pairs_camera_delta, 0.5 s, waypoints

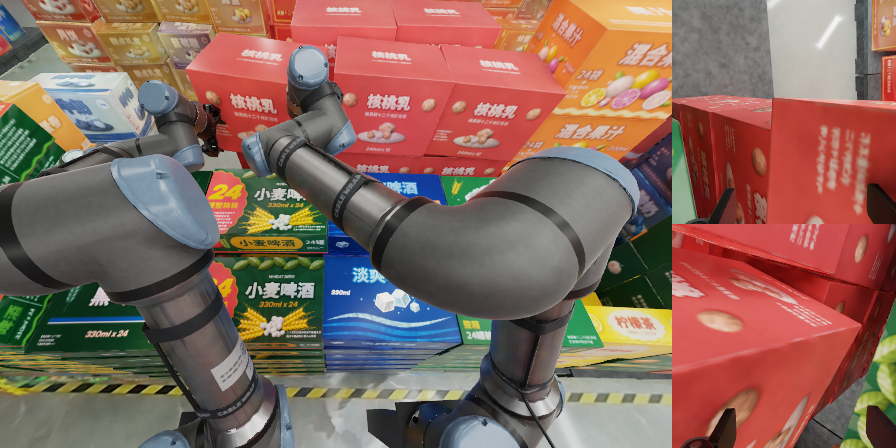R -110 -298 785, -19 -3 98, 21 97 8, 88. L -382 -291 880, 3 -5 100, 8 -100 -5, 87. Camera 1671, 2 -56 -83

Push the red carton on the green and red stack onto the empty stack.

R: position x=+4 y=-6 z=+5 rotation rx=+0.0 ry=+0.2 rz=+0.1 | L: position x=+3 y=-5 z=+5 rotation rx=-0.1 ry=+0.2 rz=+0.1 grip=+1
